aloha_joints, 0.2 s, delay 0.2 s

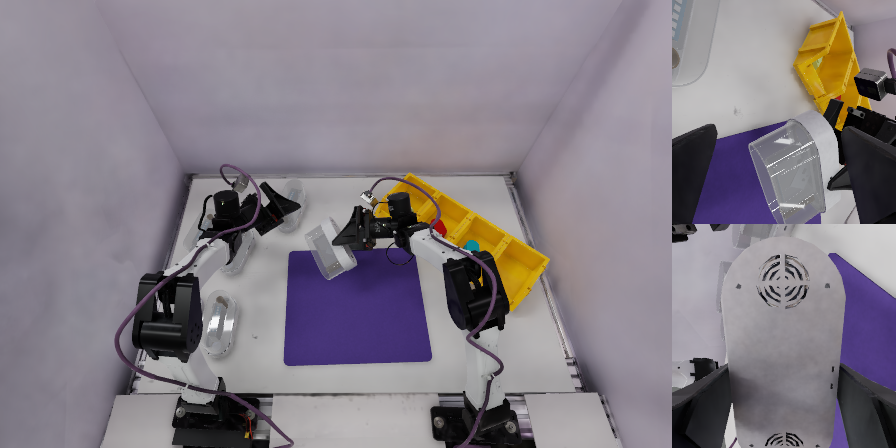R joints 20 128 89 3 -58 38, 424 21 118, 10 94 -31, 32 -33 -89, 70. L joints -2 104 67 12 32 -47, 487 176 166, 74 -56 -37, -3 -58 82, 93. Camera -83 6 989, 55 3 -84, 4 -100 -1
[-0.041, 1.823, 1.166, 0.215, 0.561, -0.821, 0.98, 0.356, 2.228, 1.551, 0.051, -1.008, 0.658, 0.74]

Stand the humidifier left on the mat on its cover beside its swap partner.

[-0.029, 1.789, 0.864, 0.755, 0.624, -1.287, 1.00, 0.330, 2.175, 1.371, 0.609, -0.954, 1.220, 0.31]
